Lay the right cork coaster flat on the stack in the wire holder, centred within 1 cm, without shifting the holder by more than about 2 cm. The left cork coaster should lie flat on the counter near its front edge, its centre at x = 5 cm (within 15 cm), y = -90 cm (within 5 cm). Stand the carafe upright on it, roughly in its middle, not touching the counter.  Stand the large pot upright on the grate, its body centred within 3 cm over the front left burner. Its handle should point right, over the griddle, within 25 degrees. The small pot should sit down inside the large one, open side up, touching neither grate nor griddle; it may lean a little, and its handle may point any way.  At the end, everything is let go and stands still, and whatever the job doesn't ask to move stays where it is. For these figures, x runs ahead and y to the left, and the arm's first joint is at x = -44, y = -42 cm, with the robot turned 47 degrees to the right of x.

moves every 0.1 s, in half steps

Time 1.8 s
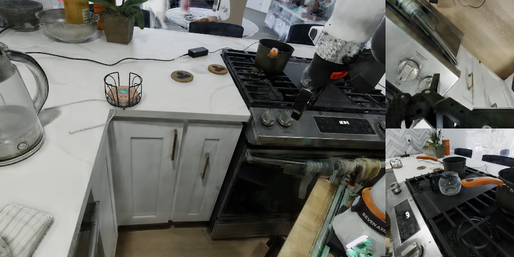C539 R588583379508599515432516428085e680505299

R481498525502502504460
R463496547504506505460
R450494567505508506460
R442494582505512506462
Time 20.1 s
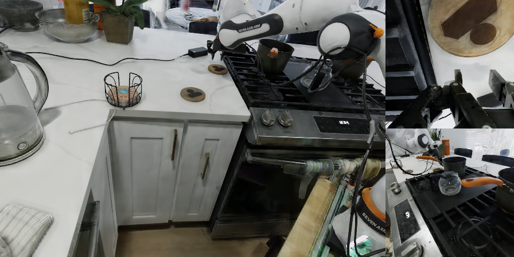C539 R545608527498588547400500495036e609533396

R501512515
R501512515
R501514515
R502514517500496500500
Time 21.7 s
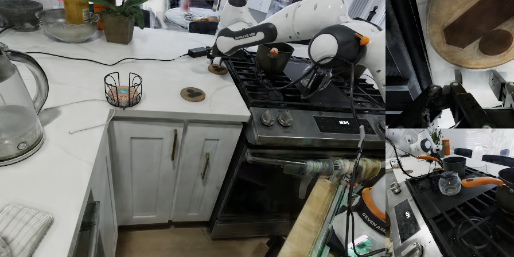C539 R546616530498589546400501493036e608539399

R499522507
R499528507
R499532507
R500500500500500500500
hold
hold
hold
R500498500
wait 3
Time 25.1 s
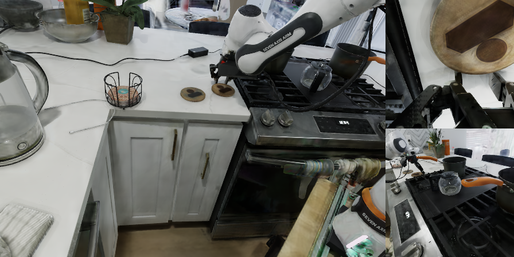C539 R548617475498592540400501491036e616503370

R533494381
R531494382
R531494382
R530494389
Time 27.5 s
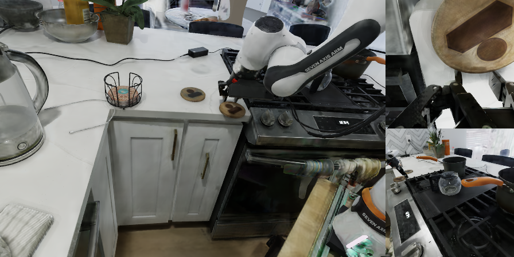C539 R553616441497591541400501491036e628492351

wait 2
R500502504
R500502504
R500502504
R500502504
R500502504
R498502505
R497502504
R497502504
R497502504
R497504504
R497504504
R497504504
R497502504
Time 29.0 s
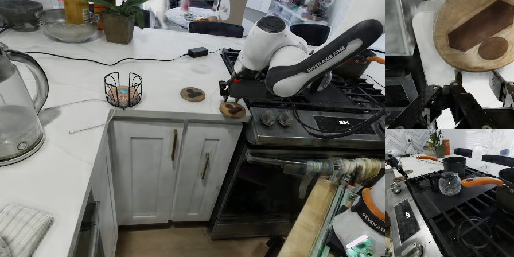C539 R554616441497591541400500491036e629492351

R497502504
hold
hold
hold
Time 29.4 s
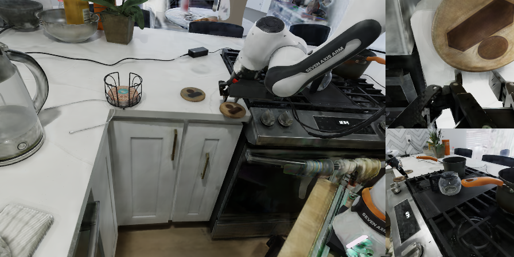C539 R553616441497591541400500491036e628492351

hold
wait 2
R500476504
R500454509503498496500
R502444504511490486500
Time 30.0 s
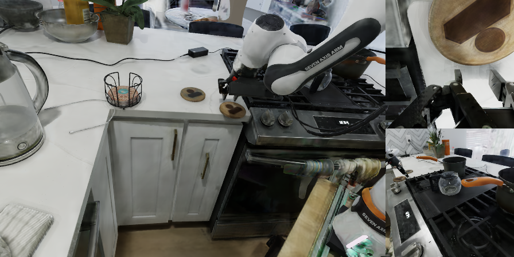C539 R552613443496591542400501490036e629492351

R509438491519482475500
R512442474526476467500
R514444460529476464500
R515452453531476463500
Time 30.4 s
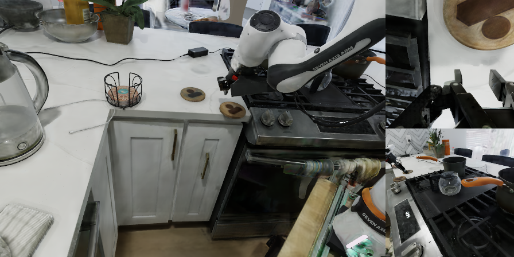C539 R552607442504584554404518478036e630491348

R518456446532476464500
R523464442532476464500
R526466440532476464500
R528470439532476464500
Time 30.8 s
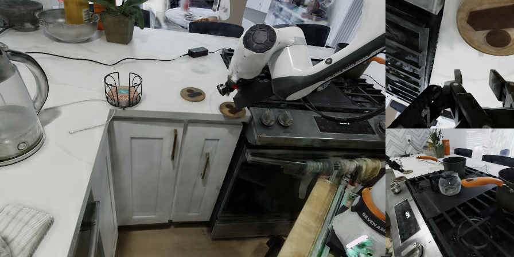C539 R552603436510573567414540469036e632490344

R527470442532476466500
R527472442534476465500
R527474442534476465500
R527476442534474465500
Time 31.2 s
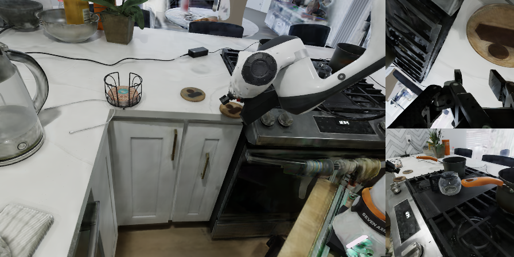C539 R553602429512559580428560466036e632490340

R527478442534474465500
R528480444534474465500
R526480445534474465500
R525482446535474467500
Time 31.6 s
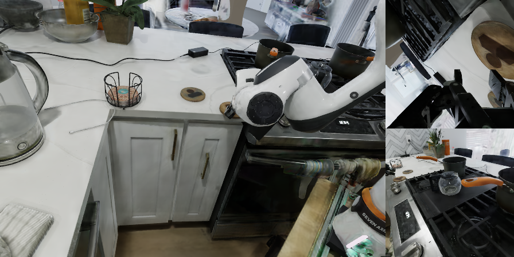C539 R555601422509544589446578467036e632490337

R525484446537474466500
R523488446537472466500
R519494448536472464500
R518502451534472465500
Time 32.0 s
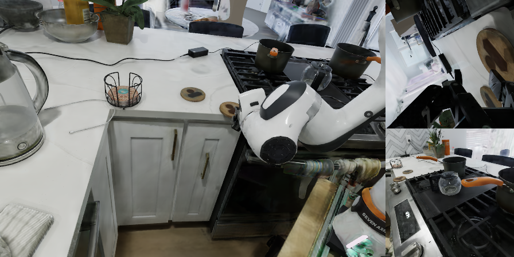C539 R557601414501527596465590475036e630490336

R516506454534474465500
R514514460536474464500
R511518463535472463500
R507528474535472463500
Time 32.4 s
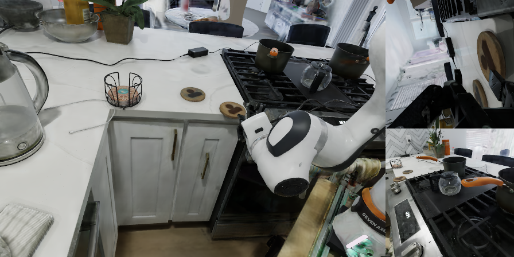C539 R558604408490512599485598487036e623492337

R504534485535472463500
R502544495526480472500
R502554499518490482500
R500540500510496493500
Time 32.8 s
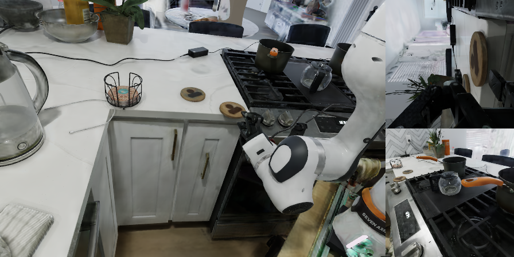C539 R559612407481503598500600497036e612496342

R495528516508498498500
R490516529
R492508538
R496500538
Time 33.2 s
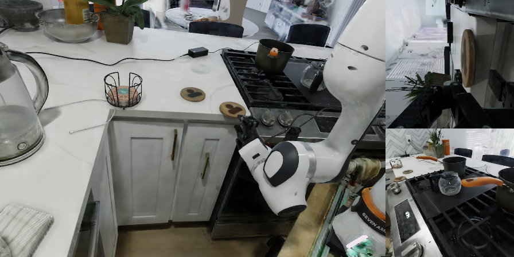C539 R557616410479502598501600498036e606500346

R500496536
R500490531
R501490529
R500490527
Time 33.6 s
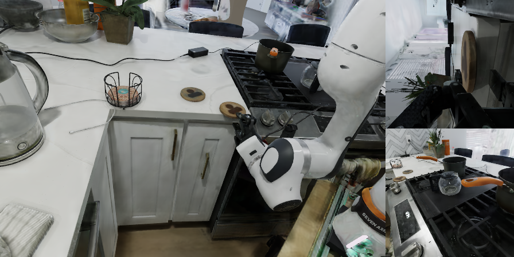C539 R556616414479501598501600499036e606501348

R500490527
R501492524
R503492519
R503494512
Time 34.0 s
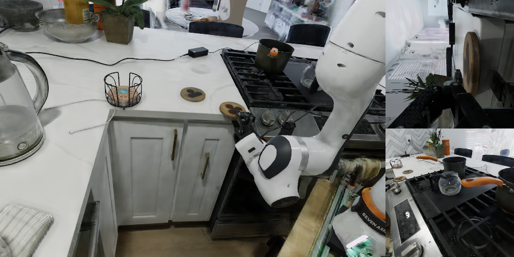C539 R556616416479500598500600500036e605501349

R504494507
R504494507
R504494507
R503494505
R502494504
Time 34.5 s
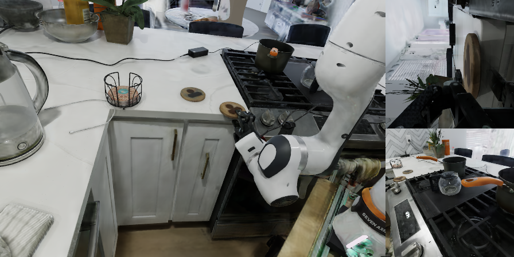C539 R556616417480500598500600500036e605501349

R501496502
R501496502
hold
R500496500500500500464
R500496500500500500464
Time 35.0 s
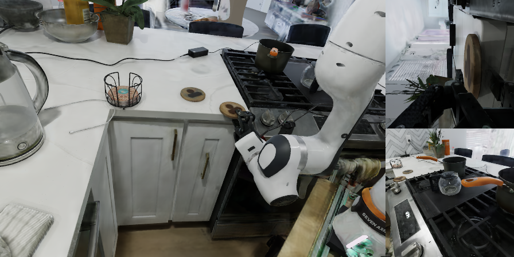C539 R556616417480500598500600500029e605501349

R500496500500500500467
R500496500500500500476
R500496500500500500484
R502496499500500500490
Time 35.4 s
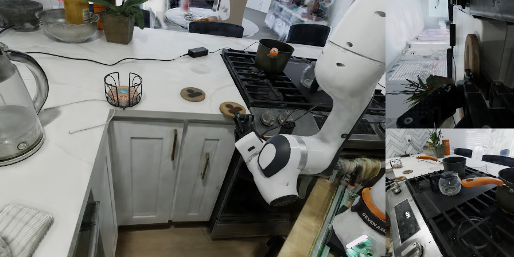C539 R556616417480500598500600500010e606501349

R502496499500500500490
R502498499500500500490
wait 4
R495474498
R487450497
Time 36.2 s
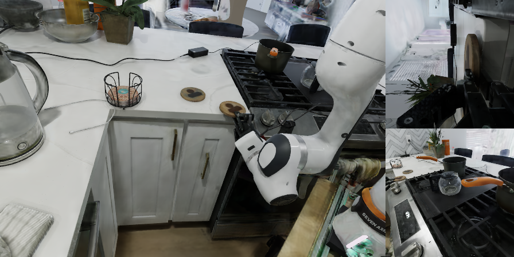C539 R555614418480500598500600500010e607500349

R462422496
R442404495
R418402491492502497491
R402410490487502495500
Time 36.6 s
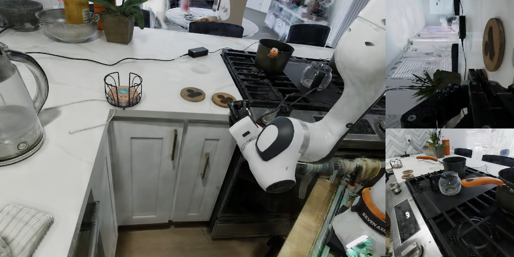C539 R546602418478501598500600499000e615495344

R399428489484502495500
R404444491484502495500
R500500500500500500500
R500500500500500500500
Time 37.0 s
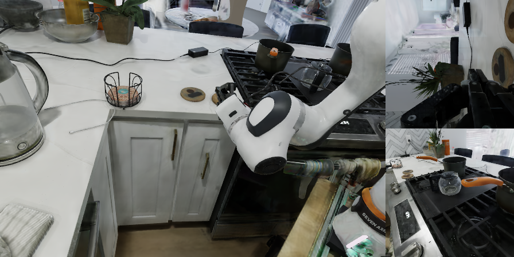C539 R536592417477505597500600495000e621493340

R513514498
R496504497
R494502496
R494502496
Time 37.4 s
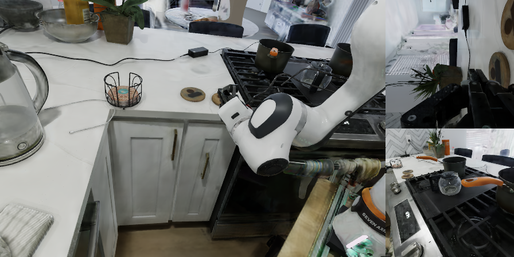C539 R537593417478505597501600495000e622493340

R498498505495508512535
R502496513486518522535
R506496522482528531533
R509498527477534536524
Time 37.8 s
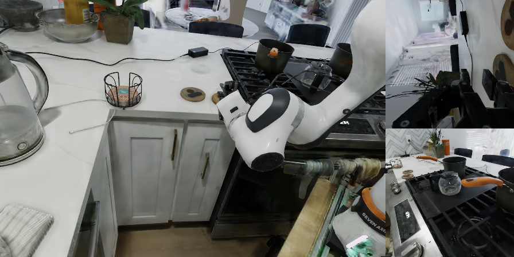C539 R538592420484507599491599491024e622493340

R509502527476534537516
R510508529474534537508
R512512530474536537500
R512516530472536538500
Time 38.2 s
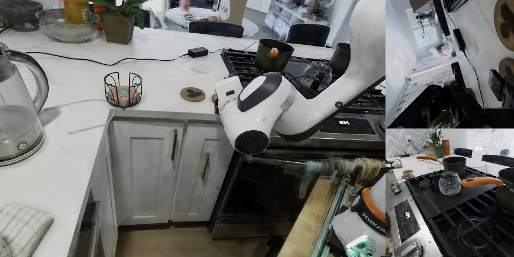C539 R540591424498516599470594484036e622493341

R511518528472536538500
R511520528474536537500
R511522528474536537500
R512524525473536536500
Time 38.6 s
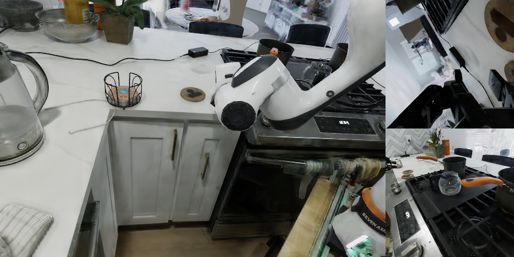C539 R542591429510529595450584480036e622493342

R511528526473536536500
R510528524473536536500
R510530524474536537500
R509532522474536537500
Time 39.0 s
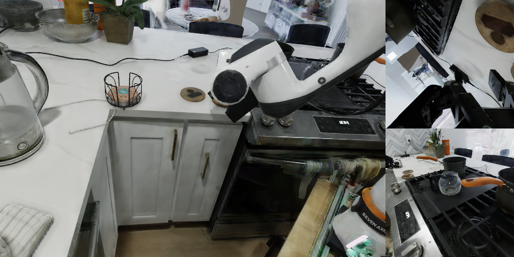C539 R544592434518542589432571481036e623493344

R508534521473536536500
R508536521473536536500
R507536519473536536500
R505538520473536536500
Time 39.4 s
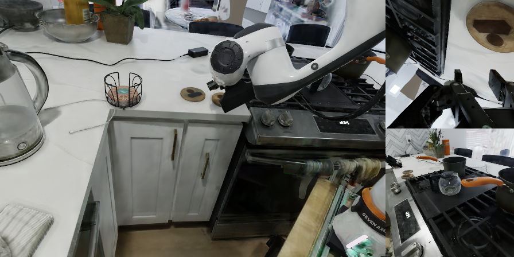C539 R546594438523556580417554486036e624493346

R505540520473536536500
R505540520473536536500
R504542518473536536500
R503542519473536536500
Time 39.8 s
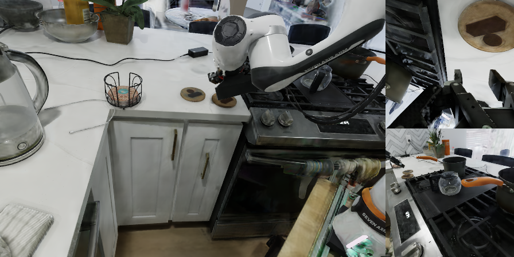C539 R548596442523569569407536495036e625493347

R502544517473536536500
R502544517472536534500
R500546518472536534500
R499548516472536534500
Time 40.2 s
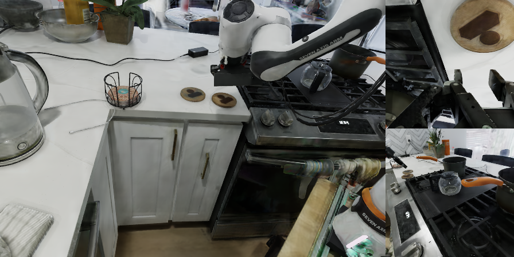C539 R549598446519580557402518508036e626493349

R497550517472534534500
R497550517470534535500
R496552520477526525500
R497552521482518513500
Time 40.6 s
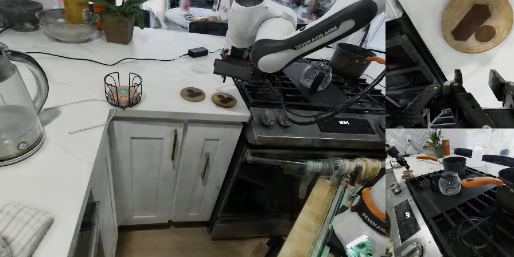C539 R551600450512588547402502521036e627493351

R494552519486510507500
R491552513487506504500
R492550511487504502500
R494546510487504502500
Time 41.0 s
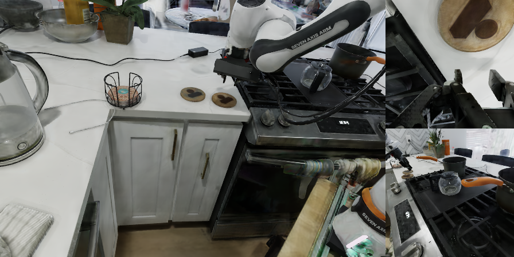C539 R551603453510589544403499524036e626494354

R494546510489504501500
R494544510489504501500
R492542506488502499500
R492540502488502499500
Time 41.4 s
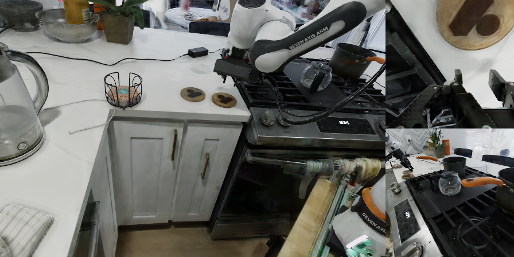C539 R552604455510589544403498526036e625494355

R490536498490502498500
R489536496490502498500
R490534494490502498500
R490536494490502498500
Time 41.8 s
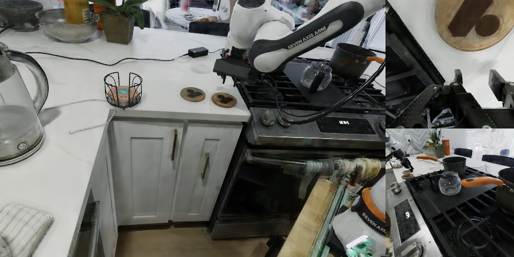C539 R552605455510590542404498526036e625495356

R491530495492500497500
R494522496495500498500
R494510496
R498500496
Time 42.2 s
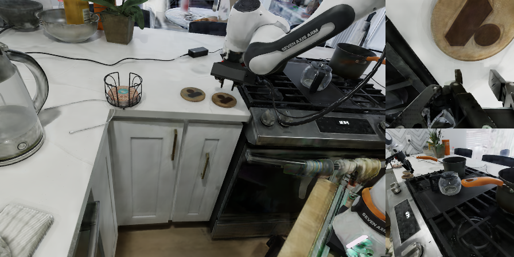C539 R551609455510591540404500526036e623496358

R500494496
R503494496
R505494497
R507496496
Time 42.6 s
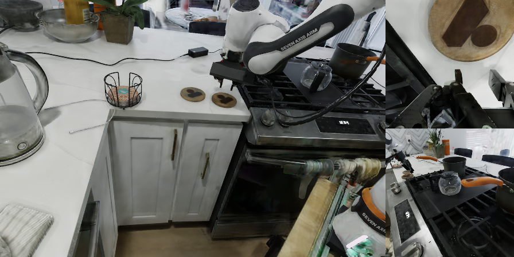C539 R550609455510591540403500526036e622496358

R507496496
R505496497
R505496497
R505496496
R503496496
R503498496
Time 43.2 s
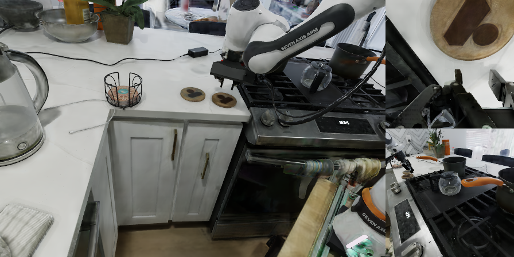C539 R550608455511591540404500526036e623496358

R503500496
R503500496
R503502496
R503502496
hold
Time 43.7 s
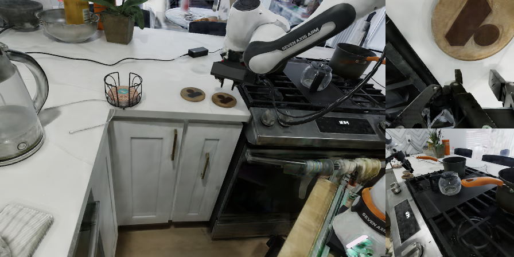C539 R551609455511591540404500526036e623496358

hold
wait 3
R503508514
R507516528
R506532530
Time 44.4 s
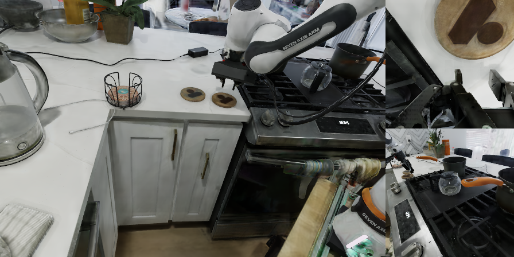C539 R552609455511591539404500527036e623496358

R502548530
R494552519
R490548512
R485534501
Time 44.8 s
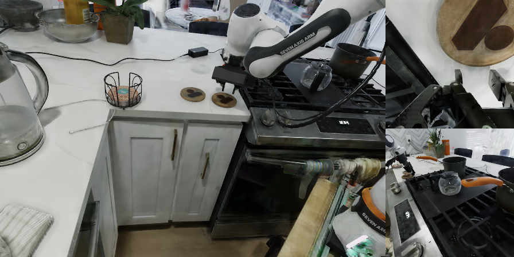C539 R553614456511592538404501527036e622497360

R483520493
R481512480
R478510469
R478508455
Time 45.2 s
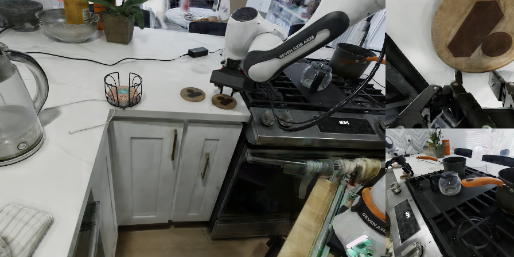C539 R551616452511592538404501526036e621497360

R480502450
R483498452
R489496459
R493496468
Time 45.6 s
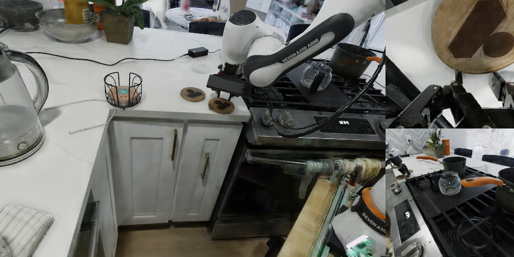C539 R548616445510592538403500526036e621496357

R497496475
R497496479
R497496484
R497496484
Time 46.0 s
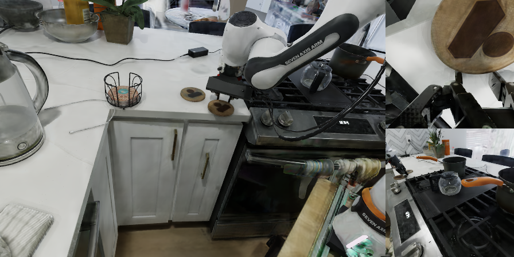C539 R547616441510592538403500526036e622495355

R497496484
R497496486505502497500
R500496491505502497500
R501496497
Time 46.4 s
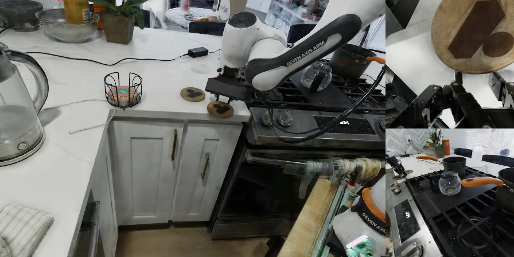C539 R547616438510592538403500526036e622495354

R501496502
R502496504
R502496504
hold
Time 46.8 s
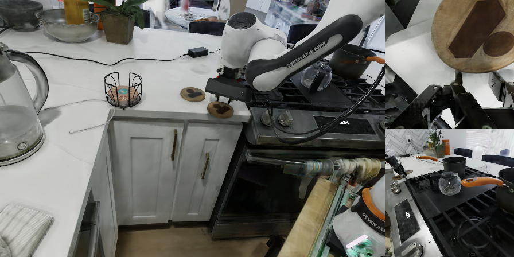C539 R547616438511591539403500526036e622495354

hold
hold
hold
R500500504
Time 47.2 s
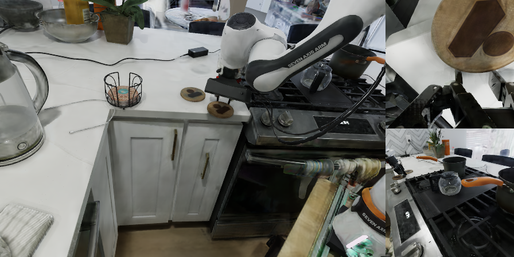C539 R547616438511591540404500527036e622495354

hold
hold
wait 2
R496480506
R496458511501498497500
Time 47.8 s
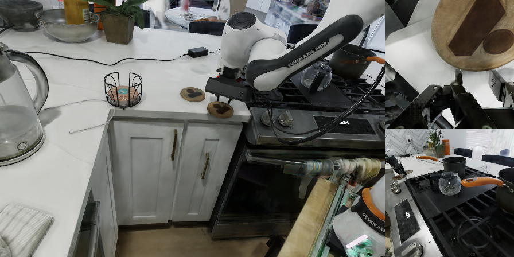C539 R547615439511591540404500527036e623495354

R499448507506488486500
R500446500513478476500
R498452487517472467500
R497460479518468464500
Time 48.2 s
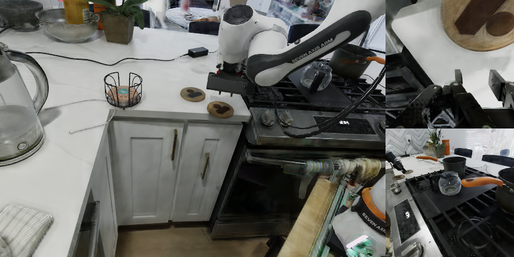C539 R547607440518586548402510519036e624494351

R495468471519466462500
R496472469519466462500
R498476465519466462500
R501480462519466462500
